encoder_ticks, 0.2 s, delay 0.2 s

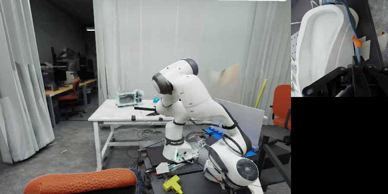R joints -132 -35 -130 -144 -1 134 124, -283 -178 46, 56 -33 -76, -72 25 -65, 5. Camera -811 379 665, 95 -22 -22, -22 -98 0
546,1653,574,408,2034,3577,3459,5

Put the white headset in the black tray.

541,1657,576,432,2036,3548,3455,0
